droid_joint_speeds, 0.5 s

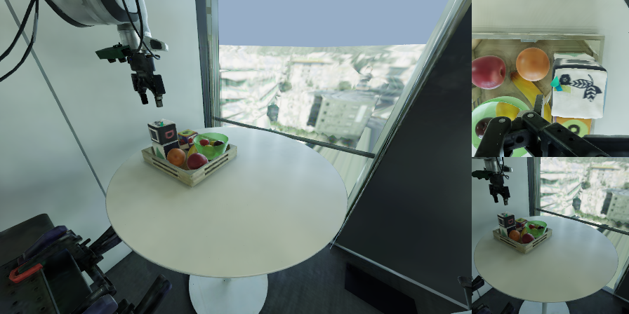R joints 16 15 7 -108 -4 122 25, 568 235 236, 0 -3 -100, -2 100 -3, 88. Camera 240 -365 377, 72 48 -50, 57 -82 3

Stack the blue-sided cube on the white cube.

[0.00, 0.00, 0.00, -0.01, 0.02, 0.01, -0.03, 0.00]
